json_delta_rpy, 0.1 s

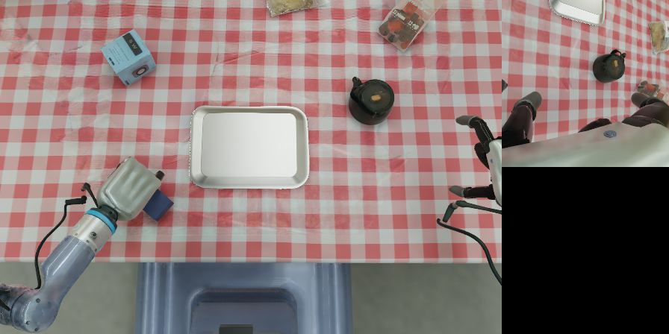R 324 -359 205, 38 44 -82, 90 3 43, 99, tips 1 73 139, -8 161 142, -16 91 88, -32 91 75, -50 89 66. L 293 205 22, 0 0 -100, 76 -65 0, 43, tips 10 91 118, 28 128 141, 27 87 81, 43 82 71, 59 85 60. Camera 156 -7 862, 22 -1 -98, 0 -100 2

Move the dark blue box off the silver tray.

{"left": {"position": {"x": 0.1, "y": -0.1, "z": 0.3}, "grip": 0.78, "thumb": {"thumb_x": 2.4, "thumb_y": -7.6, "thumb_z": 8.6}, "index": {"index_x": -0.6, "index_y": 10.6, "index_z": 0.9}}}
